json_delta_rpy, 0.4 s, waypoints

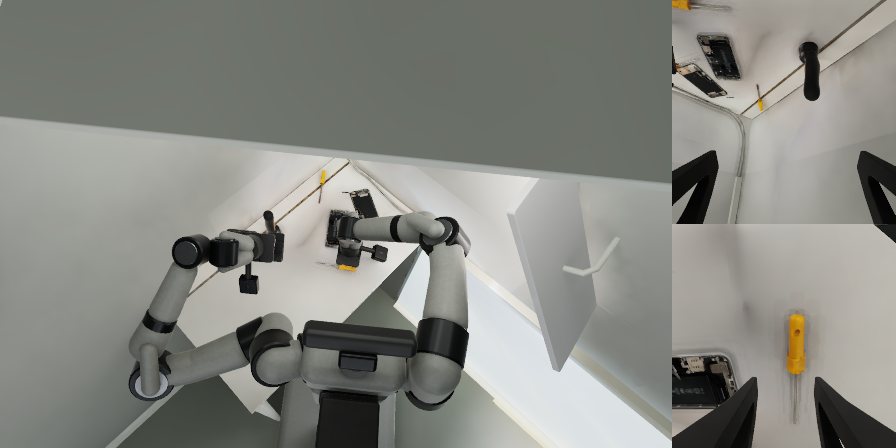R 360 22 78, 8 -3 -100, -99 9 -8, 35. L 274 247 319, 54 -4 -84, 1 100 -4, 89. Camera -149 34 1245, 47 3 -88, 10 -99 2

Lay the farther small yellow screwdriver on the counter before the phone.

{"done": true}
